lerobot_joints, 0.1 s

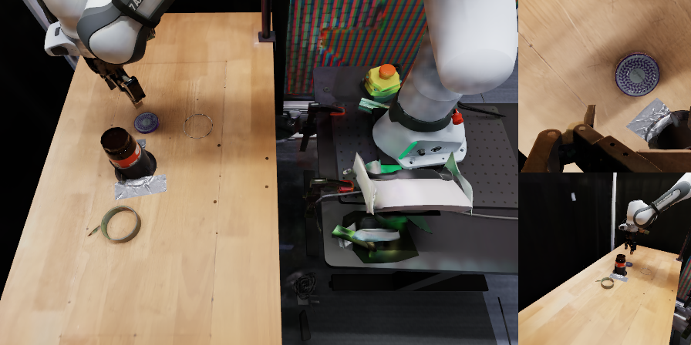R joints -11 34 11 -98 -9 133 -51, 679 -23 113, 2 -2 -100, -81 58 -3, 87. Camera 322 485 745, 3 -45 -89, -100 -6 -1
{"j1.pos": -11.1, "j2.pos": 34.1, "j3.pos": 10.9, "j4.pos": -97.7, "j5.pos": -9.4, "j6.pos": 133.1, "j7.pos": -51.0, "grip.pos": 99}

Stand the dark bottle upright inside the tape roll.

{"j1.pos": -8.9, "j2.pos": 27.9, "j3.pos": 13.8, "j4.pos": -98.5, "j5.pos": -7.3, "j6.pos": 126.2, "j7.pos": -47.7, "grip.pos": 100}
